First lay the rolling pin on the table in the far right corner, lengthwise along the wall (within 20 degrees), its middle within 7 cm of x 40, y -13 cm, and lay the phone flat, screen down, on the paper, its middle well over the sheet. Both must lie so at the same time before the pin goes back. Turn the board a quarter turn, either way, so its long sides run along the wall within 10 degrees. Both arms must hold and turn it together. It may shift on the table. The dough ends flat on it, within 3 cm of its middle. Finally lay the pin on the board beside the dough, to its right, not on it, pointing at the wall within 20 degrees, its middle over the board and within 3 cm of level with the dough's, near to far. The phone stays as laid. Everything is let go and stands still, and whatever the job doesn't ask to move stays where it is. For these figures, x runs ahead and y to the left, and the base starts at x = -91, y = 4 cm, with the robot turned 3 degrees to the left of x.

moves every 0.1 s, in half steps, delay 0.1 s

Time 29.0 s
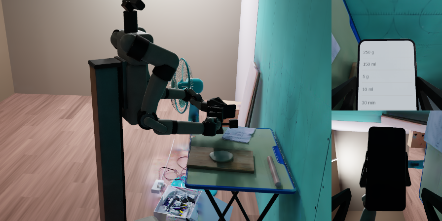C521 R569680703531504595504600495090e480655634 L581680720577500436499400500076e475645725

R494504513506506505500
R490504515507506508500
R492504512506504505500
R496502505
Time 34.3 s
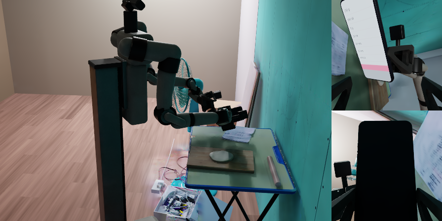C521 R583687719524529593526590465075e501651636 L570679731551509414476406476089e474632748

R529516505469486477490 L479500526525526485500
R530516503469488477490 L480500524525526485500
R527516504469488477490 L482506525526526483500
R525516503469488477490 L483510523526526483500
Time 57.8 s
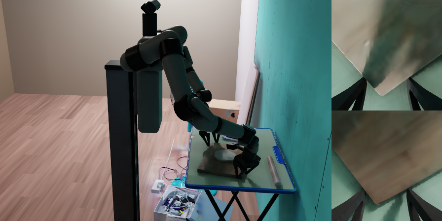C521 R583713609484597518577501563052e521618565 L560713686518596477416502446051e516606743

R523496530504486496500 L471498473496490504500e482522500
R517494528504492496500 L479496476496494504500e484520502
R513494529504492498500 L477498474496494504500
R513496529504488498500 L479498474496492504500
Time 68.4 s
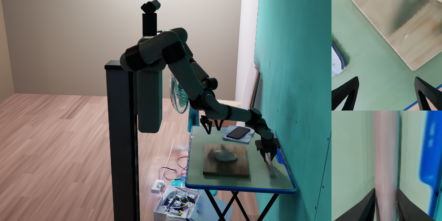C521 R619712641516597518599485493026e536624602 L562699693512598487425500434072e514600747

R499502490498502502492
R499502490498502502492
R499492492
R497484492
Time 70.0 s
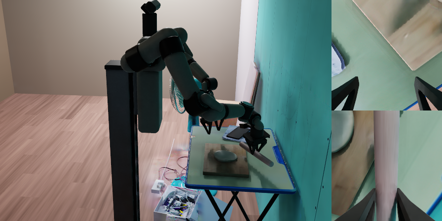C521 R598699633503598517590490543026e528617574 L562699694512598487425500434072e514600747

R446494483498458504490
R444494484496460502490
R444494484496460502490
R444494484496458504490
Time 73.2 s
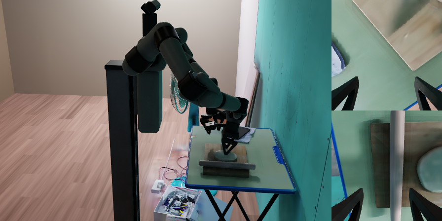C521 R565686615484599504515499599058e522596557 L562699694512598487425500434072e514600747

R493482487
R494492497
R494496499
R494496501
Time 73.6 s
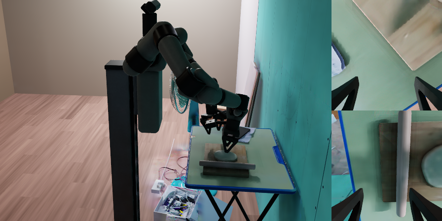C521 R565684614484599504515499599058e521593556 L562699694512598487425500434072e514600747

R494496501
R498496500
hold
hold
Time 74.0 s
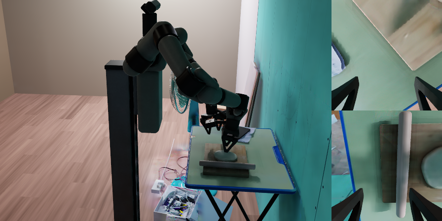C521 R564684614483599503514499599058e521593556 L562699694512598487425500434072e514600747

hold
hold
hold
hold
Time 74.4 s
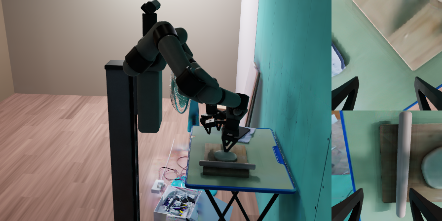C521 R564684614483599503514499599058e521592556 L562699694512598487425500434072e514600747

hold
hold
hold
hold
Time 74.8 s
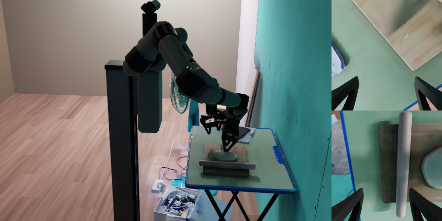C521 R564684614483599503514499599058e521592556 L562699694512598487425500434072e514600747

hold
hold
hold
hold
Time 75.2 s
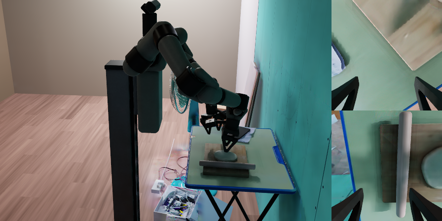C521 R564684614483599503514499599058e521592556 L562699694512598487425500434072e514600747

done
